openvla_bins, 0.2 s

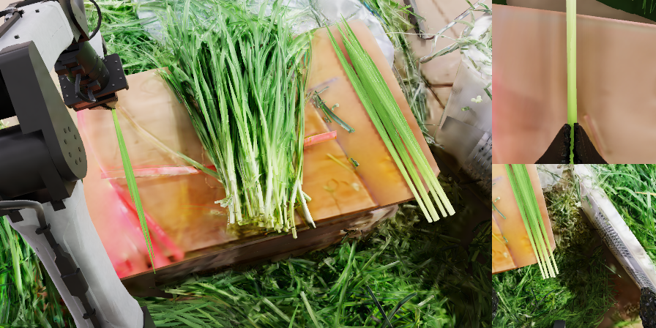R 317 -83 428, 10 -3 99, 99 -2 -10, 94. L -241 -108 822, 4 31 95, 94 -32 6, 5. Camera 688, -10 -44 -89

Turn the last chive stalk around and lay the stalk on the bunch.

128 128 128 128 128 128 255 128 128 128 128 128 128 9
